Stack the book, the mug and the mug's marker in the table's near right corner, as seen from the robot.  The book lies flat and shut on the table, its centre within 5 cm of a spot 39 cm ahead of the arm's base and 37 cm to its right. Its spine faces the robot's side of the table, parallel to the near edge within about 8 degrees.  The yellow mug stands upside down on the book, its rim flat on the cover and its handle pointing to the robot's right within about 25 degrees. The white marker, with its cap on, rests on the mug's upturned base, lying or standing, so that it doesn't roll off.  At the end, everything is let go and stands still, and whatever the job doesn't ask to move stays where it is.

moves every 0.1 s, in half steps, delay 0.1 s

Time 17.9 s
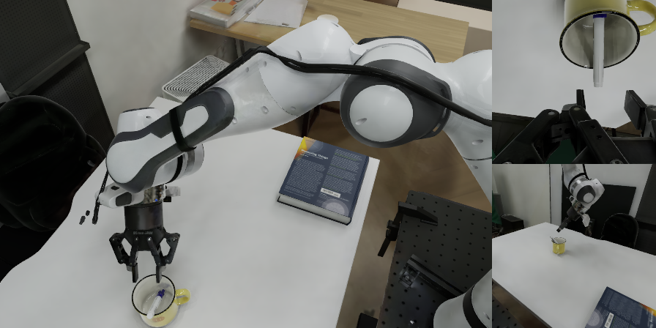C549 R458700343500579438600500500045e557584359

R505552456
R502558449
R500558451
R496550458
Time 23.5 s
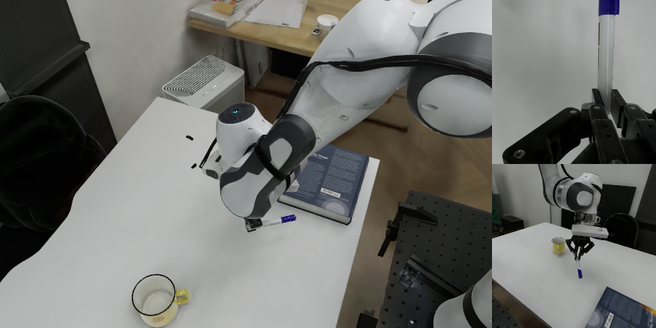C549 R514713385509599494526492404015e568560344

R537610538519528487490
R514606523512514492490
R500590512507506495490
R495574507505502497490
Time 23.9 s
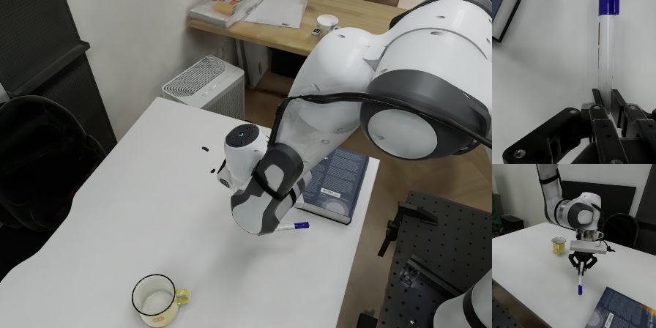C549 R521728391516599500511498401015e560569346

R491556504
R490546500
R491532496
R491522494
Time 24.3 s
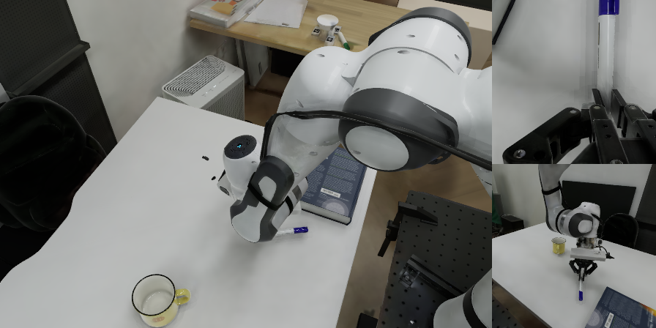C549 R521735392517599501511499401015e556575348

R491516492
R491512492
R494512491
R494512491
